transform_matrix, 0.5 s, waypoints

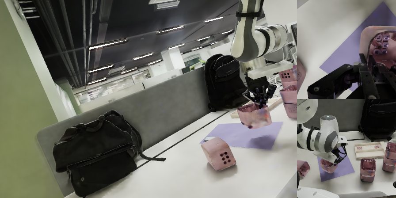R 379 -28 139, 3 5 -100, 47 88 6, 4. Camera -83 600 399, 95 -30 -7, -31 -88 -36
matrix: -0.881 0.471 0.034 0.379 0.472 0.880 0.046 -0.028 -0.008 0.057 -0.998 0.139; gripper: 0.004

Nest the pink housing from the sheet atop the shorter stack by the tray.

matrix: -0.947 0.293 0.131 0.371 0.308 0.943 0.122 -0.153 -0.087 0.156 -0.984 0.216; gripper: 0.000
